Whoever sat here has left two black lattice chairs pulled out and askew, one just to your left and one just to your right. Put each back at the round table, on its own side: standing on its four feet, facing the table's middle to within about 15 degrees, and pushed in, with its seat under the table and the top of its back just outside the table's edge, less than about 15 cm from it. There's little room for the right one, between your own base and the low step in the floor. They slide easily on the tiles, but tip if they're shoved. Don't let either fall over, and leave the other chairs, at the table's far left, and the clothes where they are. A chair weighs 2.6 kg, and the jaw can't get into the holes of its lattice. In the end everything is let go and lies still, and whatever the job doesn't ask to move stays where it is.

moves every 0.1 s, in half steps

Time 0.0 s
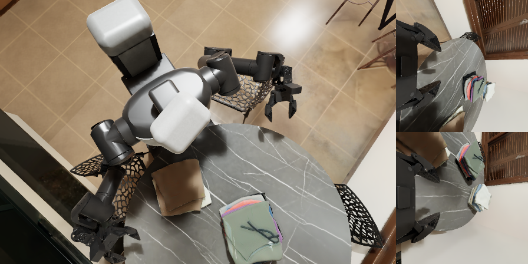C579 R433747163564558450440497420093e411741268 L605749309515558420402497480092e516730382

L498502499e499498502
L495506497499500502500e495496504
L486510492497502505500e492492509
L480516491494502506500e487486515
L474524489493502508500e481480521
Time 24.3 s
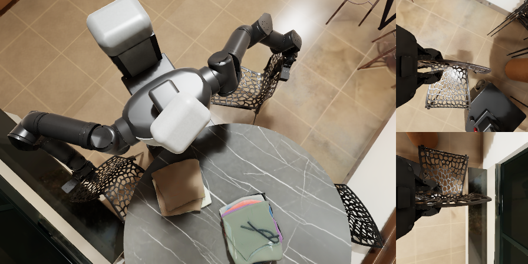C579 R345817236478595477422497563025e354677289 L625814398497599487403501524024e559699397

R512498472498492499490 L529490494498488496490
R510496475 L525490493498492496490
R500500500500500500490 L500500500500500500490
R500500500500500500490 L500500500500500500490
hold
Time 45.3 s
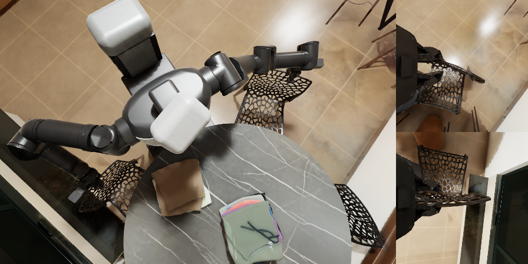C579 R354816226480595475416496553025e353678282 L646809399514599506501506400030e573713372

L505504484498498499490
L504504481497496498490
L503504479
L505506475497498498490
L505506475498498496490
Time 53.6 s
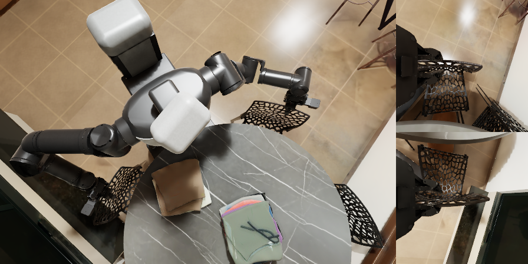C579 R369816211486595471406497534025e353681270 L641809344524597497469505405025e560727367

R519504495501496498490 L486506476496504502490e502494508
R520504493501494498490 L484508472498506503490e503492511
R523504488501492498490 L481508468498506503490
R517504494501494498490 L483508481
R517504494501494498490 L481510477498504503490
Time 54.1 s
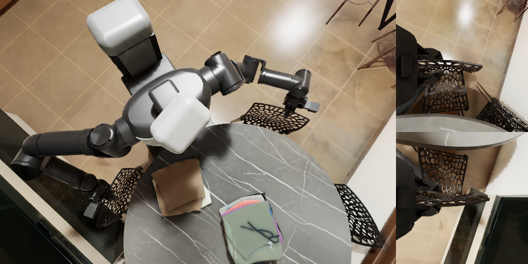C579 R372817208488595470405497531025e354682267 L640809339524597496466504406025e561727368

R518504492503494499490 L479510469498506503490e502494508
R523504488504492498490 L475512463497506505490e505492512
R517504494502494497490 L477512475497504505490
R516504496 L478514485
R516504493501496498490 L477514480498504503490
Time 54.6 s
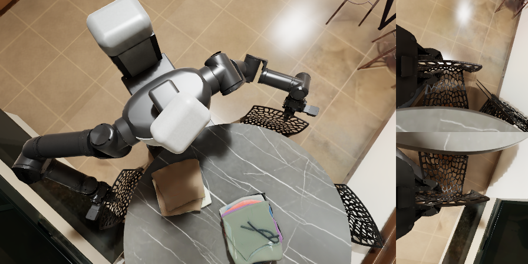C579 R375817206490595470404498527025e354683264 L639809334524597495464504407025e561726369

R520502489501494498490 L475514472497506505490e506490513
R519502490501494498490 L473516471496506507490e509486517
R517502494501494498490 L472516477499504506490
R516504496 L475516488501502505490
R515504495501496498490 L472516484499504506490e504492509
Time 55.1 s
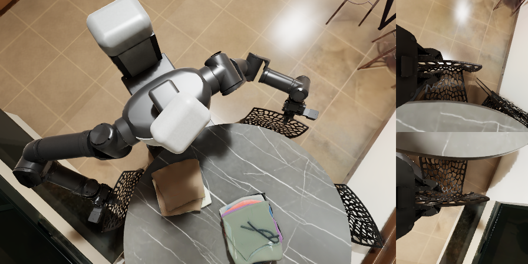C579 R378817203491595470403498524025e355683261 L638809329524597493461503408025e563724370

R515502495 L473518480499504506490e507486516
R514502496501496498490 L472518484499504506490
R513502498 L474518489499504506490
R513502498501496498490 L473518491499502506490
R513502498 L472518488499502506490
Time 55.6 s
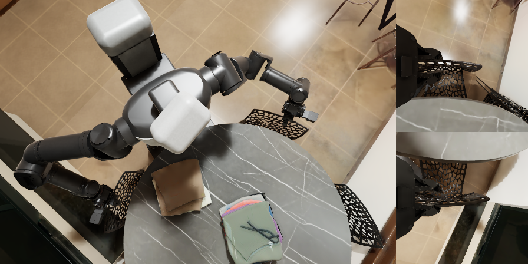C579 R379818201492595470402498522025e355684260 L638809326525597493460503408025e565722371

R513502498 L471518486499502506490e506490510
R510502499503496499490 L470518485498504508490e507486511
R510502499 L468518488499504509490
R510502499 L472516496500502507490
R511502502 L472516493500502507490
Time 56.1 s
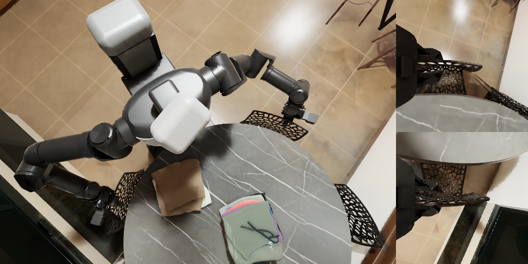C579 R381818200492595470402498520025e355684258 L637809324524597492459503409025e566720372

R511502502501498498490 L471518490499502506490e502494508
R510502499 L469518489499502506490e502492508
R510502499501496498490 L470518492500504507490
R513500498 L470518492500504507490
R512500500 L470518492500502507490
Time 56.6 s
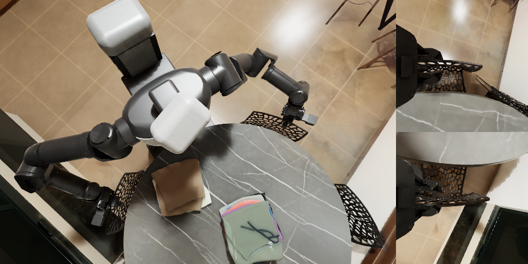C579 R382818199493595470402499519025e356684257 L637809322524597492458503409025e567719373

R512500500 L471518490499502506490
R511502502 L470516492498502508490
R509502501 L470516492498502508490
R508502502 L471518495498502508490
R505500503 L471518495498502508490
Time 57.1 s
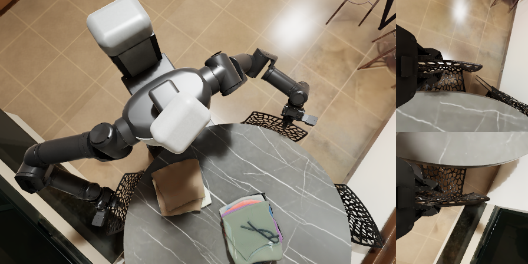C579 R382818199493595470402499519025e356684257 L636809322525597492458503409025e567719372

R505500503 L471516495498502508490
R505500503 L471516495498502508490
R505500503 L471516495498502508490
R505500503 L471516495498502508490
R505500503 L471516495498502508490
R503500502 L471516495498502508490
L471516495498502508490
L471516495498502508490
L471516495498502508490
R497500501500498500522 L473516498498502508522
R492500502500498500522 L476516502498502508522
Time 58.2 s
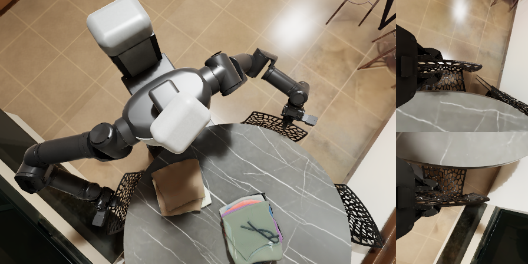C579 R383817199494595470402499518032e356684257 L636809321523597491458502409032e567719372

R490498501500500500519 L477512508499502506520
R482496508501502503508 L487506518502500504508
R483488513 L494490515
R486480513 L497480510
R488476509 L496476507e506482517
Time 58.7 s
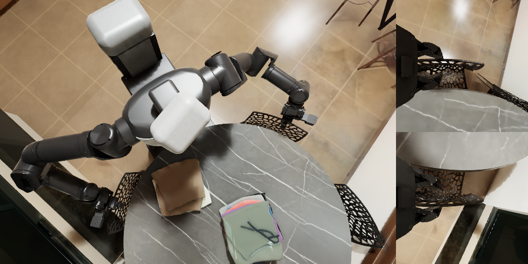C579 R383813198494595469402500517045e355681259 L634806321521597490457500410046e567718374

R487482511 L495486509e506480517
R487484511 L496488514
R489480512 L491484511
R490476510 L495476509
R488474509 L497476510
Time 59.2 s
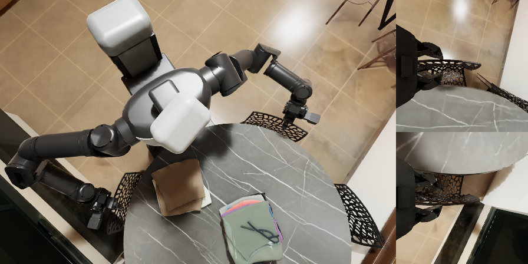C579 R383807198494595469401500517045e353678263 L634800322521597491457501410046e568715376

R487474511 L497478510e508478518
R488476509 L498478508e510472519
R488476509 L496478514
R488476509 L494478510
R488476509502502501514 L497476510502500501514
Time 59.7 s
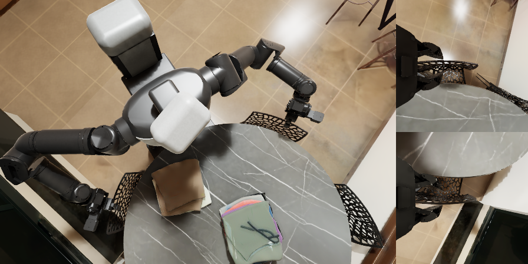C579 R383799198494595469401500517047e352674267 L633793322521597491457501410047e570710379

R490474510502502501514 L498478508502500501514
R488474509502502501511 L498478508502498501511e507474516
R488476509 L498476508e508472518
R488476509 L498476515
R488474509 L498478511
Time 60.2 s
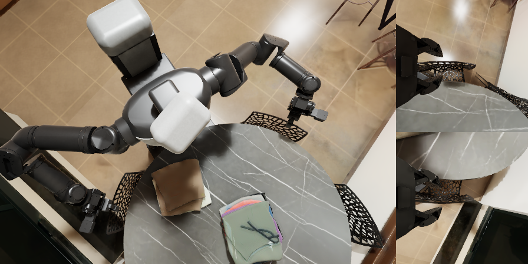C579 R383792198495595469401500517059e352671271 L634785322521597491457501409059e572706382

R488474509 L498478508
R489476507 L498476508
R489488507 L497488510e503482511
R489500507 L499500509e502488508
R490504510 L497508510
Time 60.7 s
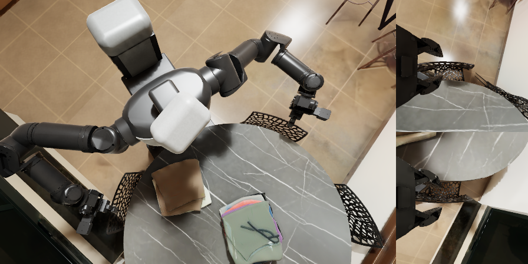C579 R382787198495595468401500517059e352669274 L634781322522597491457501410059e573703383

R490506510 L496508507
R490506510 L495508509
R489506512 L496506507
R491504508 L498506508
R494504506 L500504504
R496502502
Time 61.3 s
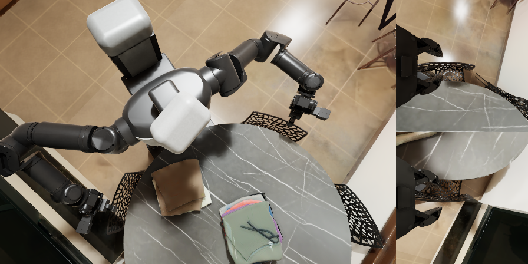C579 R381788199494595470402500518059e352669274 L633781323521597491458501409059e573703383

hold
hold
hold
hold
hold
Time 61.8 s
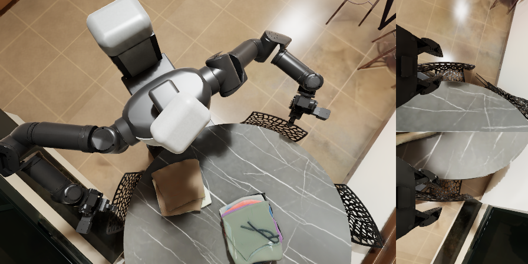C579 R381788200494595470402499518059e352669274 L633781323521597491458501409059e573703383

hold
hold
hold
hold
hold
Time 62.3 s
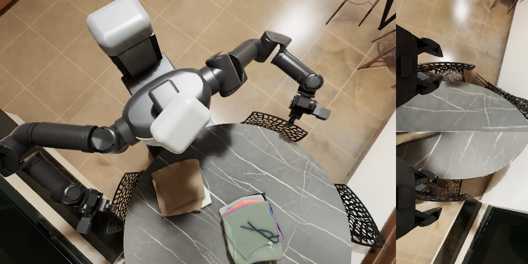C579 R381788200494595470402499518059e352669274 L633781323521597491458501409059e573703383

hold
hold
hold
hold
hold
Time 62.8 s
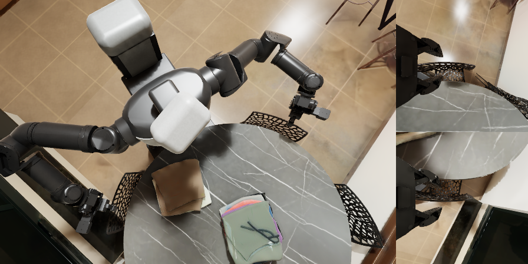C579 R381788199494595470402499518059e352669274 L633781323521597491458501409059e573703383

done
